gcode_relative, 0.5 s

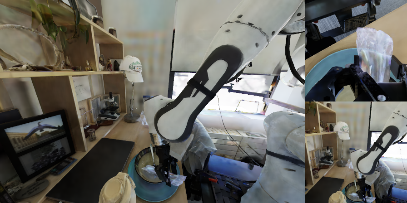R 339 11 81, -33 13 -94, 36 93 1, 52. Camera 349 313 504, 26 -92 -30, -96 -28 3

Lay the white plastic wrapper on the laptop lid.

G91 G1 X102.4 Y-0.2 Z30.8 A-4.4 B-11.0 C-5.2 S12.4
